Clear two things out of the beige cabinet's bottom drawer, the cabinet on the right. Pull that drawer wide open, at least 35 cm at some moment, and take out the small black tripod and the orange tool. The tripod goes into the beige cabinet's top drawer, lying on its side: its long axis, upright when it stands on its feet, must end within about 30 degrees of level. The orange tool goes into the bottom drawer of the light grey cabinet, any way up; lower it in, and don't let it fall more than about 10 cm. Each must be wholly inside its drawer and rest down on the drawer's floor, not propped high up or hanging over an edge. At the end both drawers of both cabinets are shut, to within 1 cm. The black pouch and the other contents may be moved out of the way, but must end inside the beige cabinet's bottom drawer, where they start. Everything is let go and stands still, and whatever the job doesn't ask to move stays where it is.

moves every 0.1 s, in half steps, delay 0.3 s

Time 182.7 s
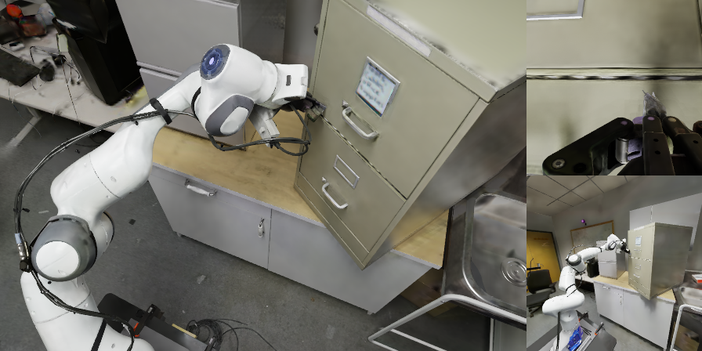C557 R537658405569565532456504590000e403666319

R418476443500500500529
R441484454500498500527
R449486455498498500540
R459490457496500499539
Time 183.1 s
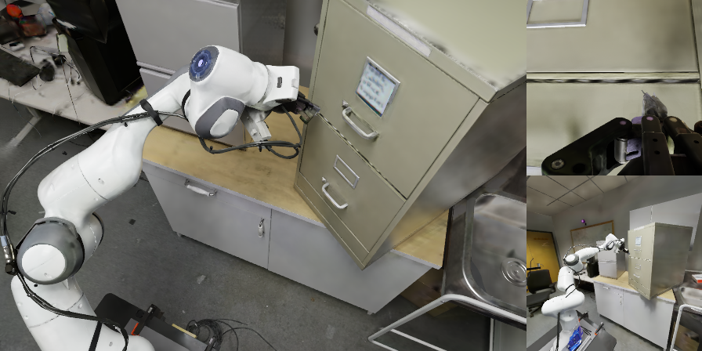C557 R531656401570564532456503590006e398665317

R463486457496500499530
R470490464496500499521
R472492468496500499540
R475494471496500501532
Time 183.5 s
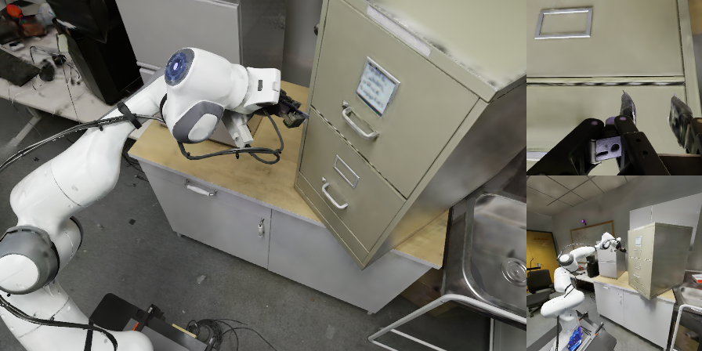C557 R522652396570564533456502590046e388663313

R477494471496500501528
R477494473494500501523
R477496473494500501514
R483498478494500501505
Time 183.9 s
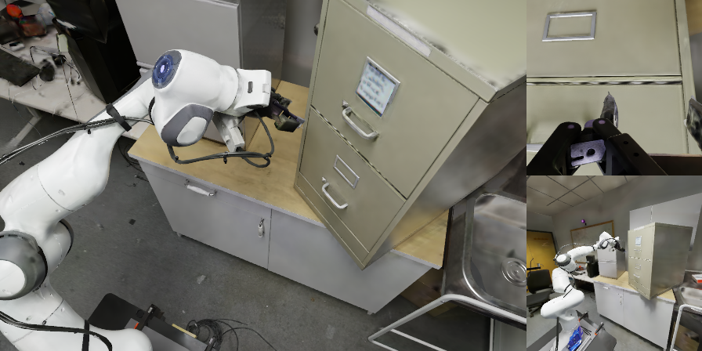C557 R519651394570563533456502590069e385663311

R483500478
R483500478496498503500
R483498478496498503500
R484500480496498503500
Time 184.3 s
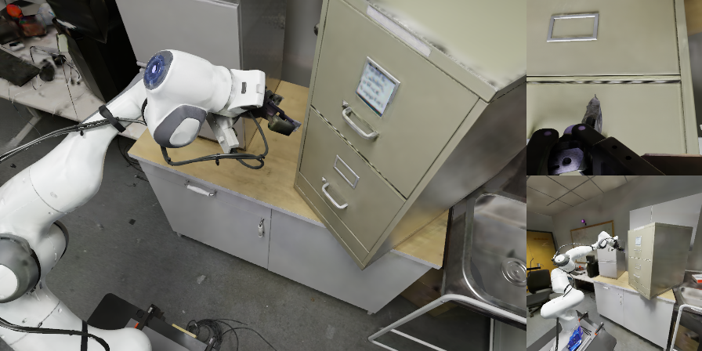C557 R516649392571563533456502590087e382663310

R488500482496498503500
R492504485494500503500
R494504487494500503500
R496504487494500503500
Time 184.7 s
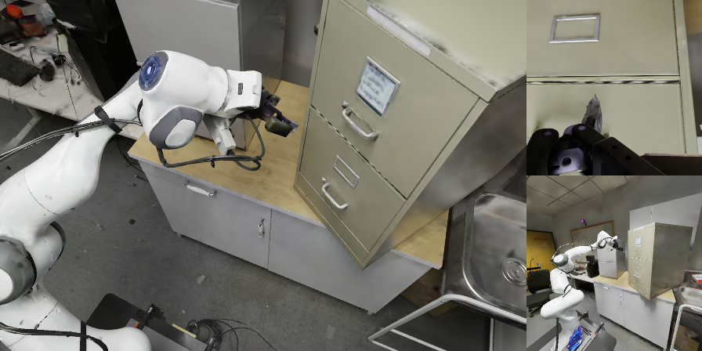C557 R515649391570563533456502590087e381663309

R496502487
R497500490
R499498494
hold
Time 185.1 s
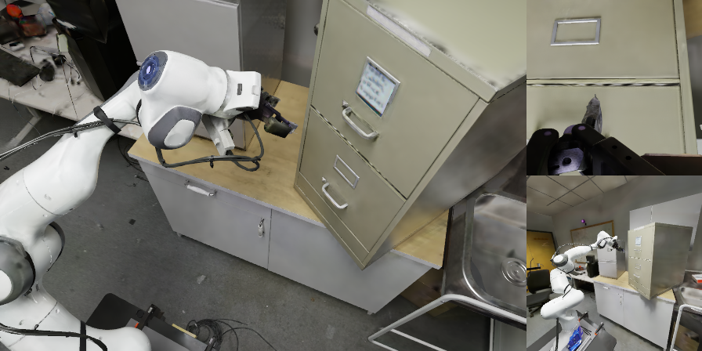C557 R514650390570564532456503590087e381663309

hold
hold
R502496502
R502496502
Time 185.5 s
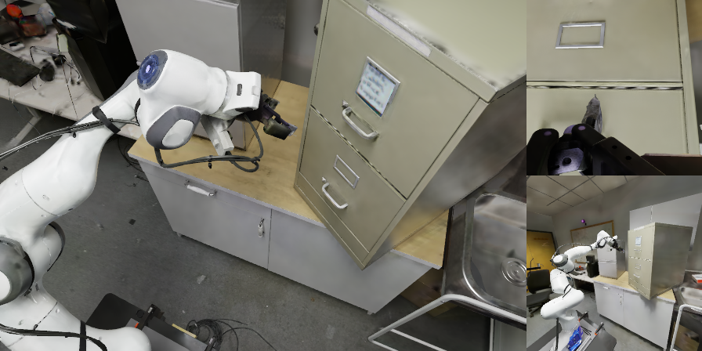C557 R514650389569565531456504590087e380663309

R502496502
hold
hold
hold
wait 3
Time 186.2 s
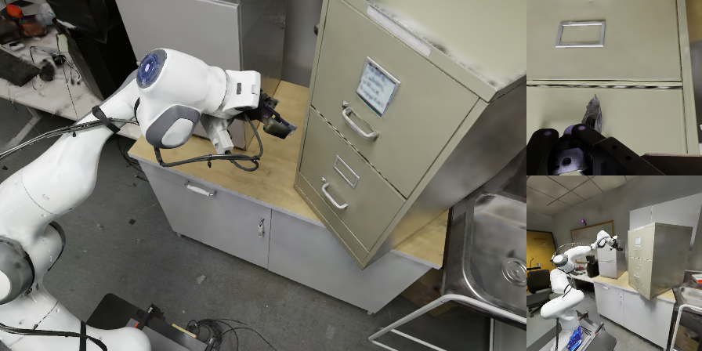C557 R514649389570565531456504590087e380663309

hold
hold
hold
hold
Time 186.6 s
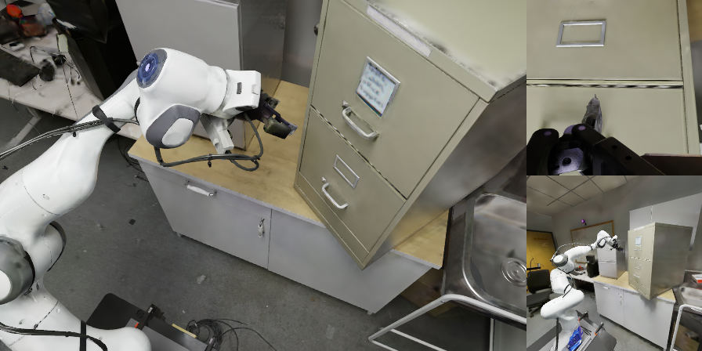C557 R514649389570565531456504590087e381663309

hold
hold
hold
hold
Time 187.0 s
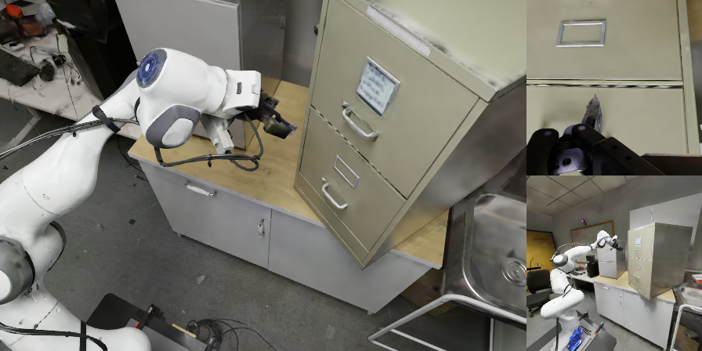C557 R514649389570565531456504590087e381663309

hold
hold
hold
hold
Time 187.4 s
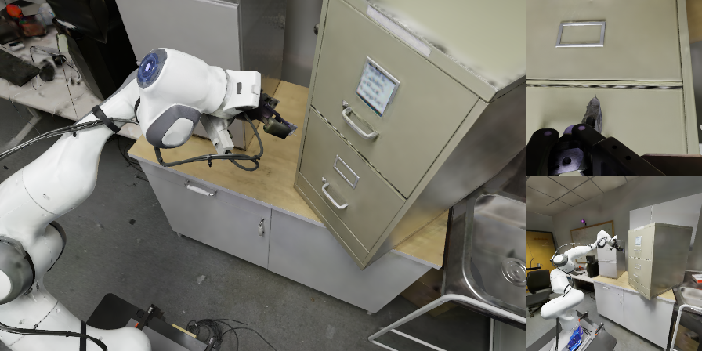C557 R514649389570565531456504590087e381663309

done
